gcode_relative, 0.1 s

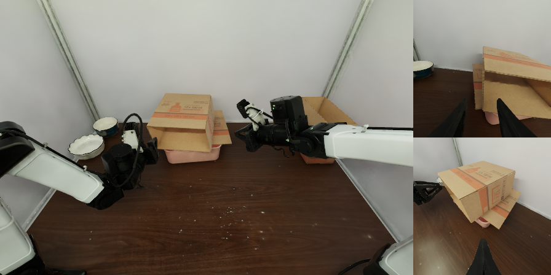R 370 -106 200, 61 64 -47, 72 -69 0, 0. L 384 204 151, 100 -7 -7, -5 -98 18, 49. Camera -113 -14 582, 77 2 -64, 2 -100 0

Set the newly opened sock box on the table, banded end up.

T1 G91 G1 X-0.6 Y0.7 Z1.9 A0.2 B-0.2 C0.2 S0.0
T2 G91 G1 X9.0 Y1.0 Z2.6 A1.2 B-2.4 C0.0 S49.6
